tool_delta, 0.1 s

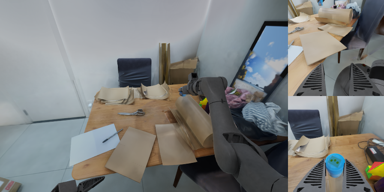R 305 445 770, 3 56 83, 100 0 -3, 57. L -159 595 198, 65 59 49, 60 0 -80, 83. Base. Camera 657, 0 54 84, 100 0 0

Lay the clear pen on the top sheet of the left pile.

R500500500500500500459 L500500500500500500502 B510501502
